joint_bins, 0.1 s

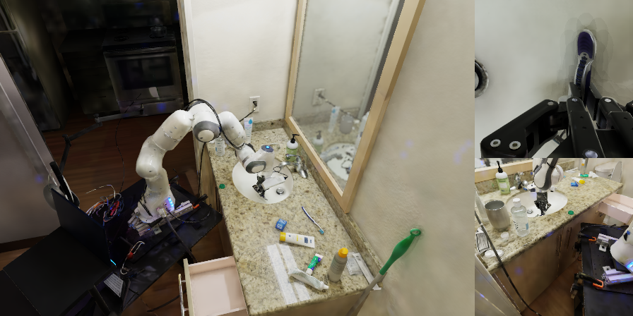R joints -49 40 11 -117 -16 153 -95, 345 457 -117, -2 -3 -100, -39 -92 4, 14. Camera 1041 -589 1211, -49 58 -64, 76 64 0

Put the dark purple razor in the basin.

128 129 128 128 127 129 128 0
